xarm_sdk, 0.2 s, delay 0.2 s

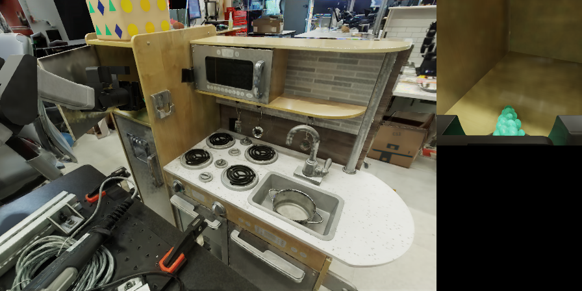R 591 418 273, 88 41 -25, 42 -91 1, 36. Camera 194 -328 580, 63 55 -54, 64 -77 -4
arm.set_servo_cartesian([591.4, 417.6, 273.4, 178.6, -75.4, 26.4])
arm.set_gripper_position(412)

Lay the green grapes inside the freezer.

arm.set_servo_cartesian([594.6, 413.6, 272.0, 179.0, -75.8, 26.4])
arm.set_gripper_position(678)
